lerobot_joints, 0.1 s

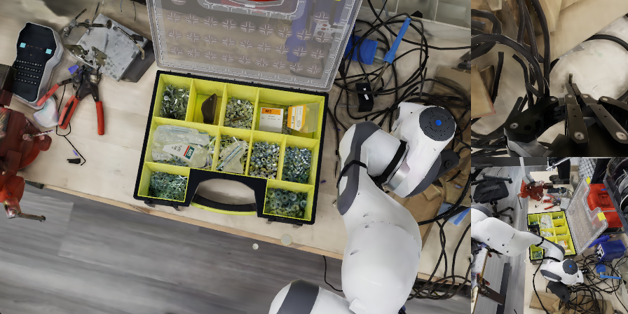R joints -17 51 -1 -82 2 135 -65, 693 -218 16, 1 -1 -100, -72 69 -1, 4. Camera 359 89 1247, 20 5 -98, 23 -97 0
{"j1.pos": -16.5, "j2.pos": 51.4, "j3.pos": -0.9, "j4.pos": -81.5, "j5.pos": 2.3, "j6.pos": 134.5, "j7.pos": -65.4, "grip.pos": 4}

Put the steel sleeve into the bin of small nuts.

{"j1.pos": -16.5, "j2.pos": 41.3, "j3.pos": -0.3, "j4.pos": -84.2, "j5.pos": 1.6, "j6.pos": 126.5, "j7.pos": -67.2, "grip.pos": 0}
